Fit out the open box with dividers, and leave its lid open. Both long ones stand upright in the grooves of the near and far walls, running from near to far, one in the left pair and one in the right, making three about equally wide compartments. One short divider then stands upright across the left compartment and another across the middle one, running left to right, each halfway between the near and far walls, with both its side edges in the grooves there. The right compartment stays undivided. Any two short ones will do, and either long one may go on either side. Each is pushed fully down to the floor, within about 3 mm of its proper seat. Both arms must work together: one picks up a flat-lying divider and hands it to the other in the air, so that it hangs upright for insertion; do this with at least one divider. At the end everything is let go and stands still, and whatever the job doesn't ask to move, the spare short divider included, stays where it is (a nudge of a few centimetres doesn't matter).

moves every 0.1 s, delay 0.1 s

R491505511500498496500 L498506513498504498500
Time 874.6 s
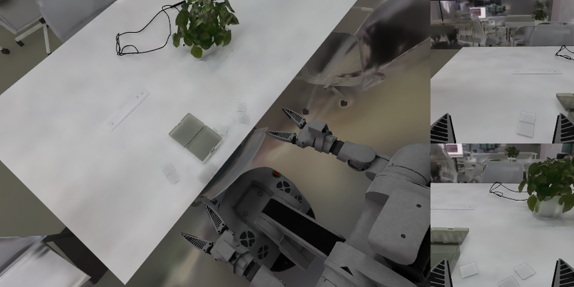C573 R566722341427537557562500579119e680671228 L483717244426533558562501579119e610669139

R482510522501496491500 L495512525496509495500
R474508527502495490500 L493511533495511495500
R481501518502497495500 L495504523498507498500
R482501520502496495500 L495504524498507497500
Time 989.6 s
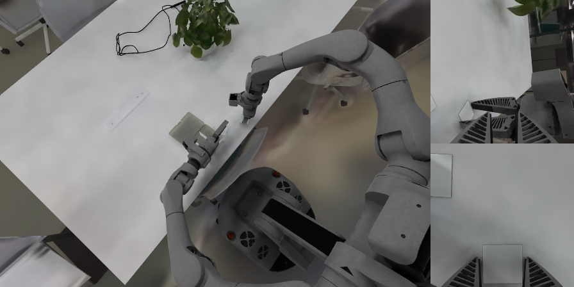C573 R543774365500600501517499599050e605642358 L516740346552530580526405518028e486669210

hold
hold
R499501500500500500495
R499501500500500500495
R500500500500500500494
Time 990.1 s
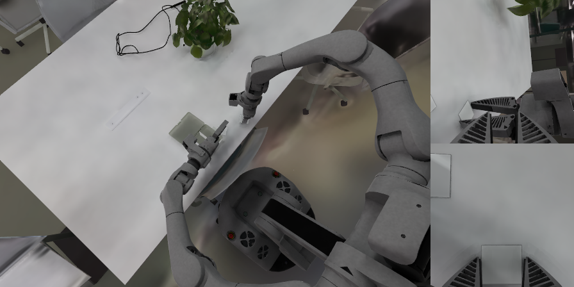C573 R542774365501600501517499599047e605642358 L516740346552530580526405518028e486669210

R500499500500500500494
R500498500500500500494
R500499500500500500495
R500499500500500500495
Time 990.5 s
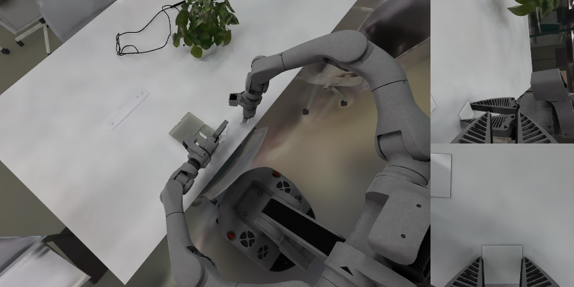C573 R543774365501600501517499599043e605642358 L516740346552529580526405518028e486669210

R500499500500500500507
hold
hold
hold
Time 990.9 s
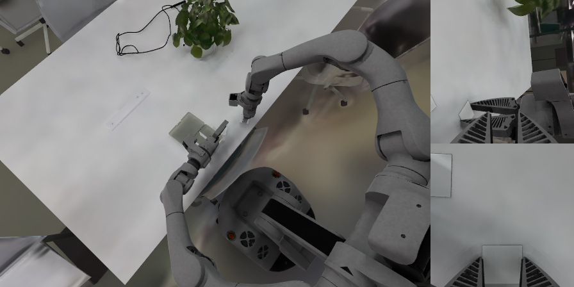C573 R543774365501600501517499599043e605642358 L516740346552529580526405518028e486669210

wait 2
R500501500
R500502500
R500502500
R500502499
hold
R499486500
R499471500
R499465500
R496465500500497501500
R494464499499495502500
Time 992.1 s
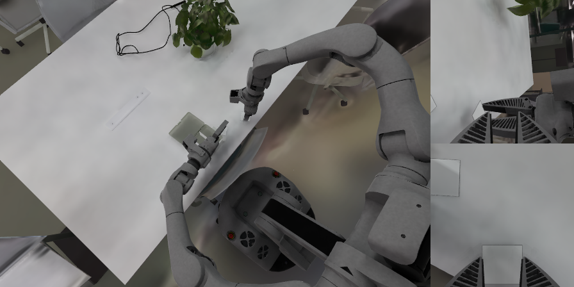C573 R543765365501600501516499599043e607637359 L516740346552529580526405518028e486669210

R489473499498489505500
R487483498497485506500
R487489495497484507500
R484489496497483508500
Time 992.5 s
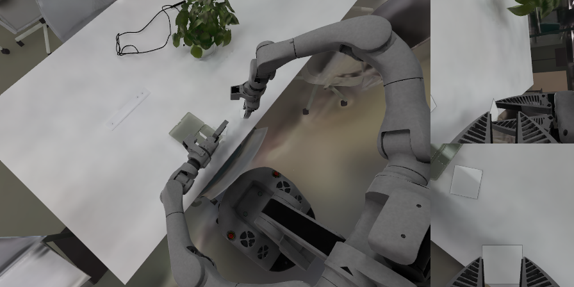C573 R541756364496600498499502600043e610632359 L516740346552529580526405518028e486669210

R485490496497483507500
R486490496497483507500
R486490496498483508500e515501501
R486490496498484508500e517503501
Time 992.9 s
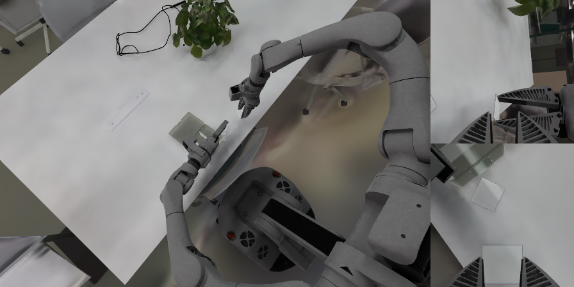C573 R536752363488599492474504596043e615630360 L516740346552529580526405518028e486669210

R486490494498484509500
R487491495499483509500
R487490495499483509500
R486489496499484509500
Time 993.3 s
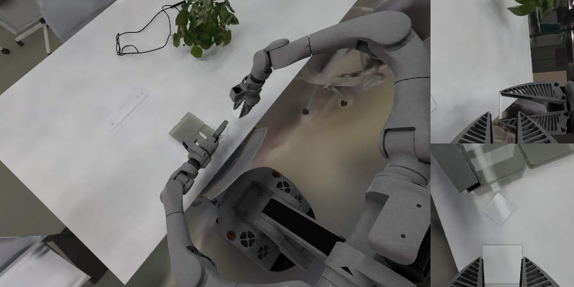C573 R531749362479597486451502587043e621631360 L516740346552529580526405518028e486669210

R492493497500491505500 L508504512
R497497499500497502500 L514508522
L516511523
L514510517
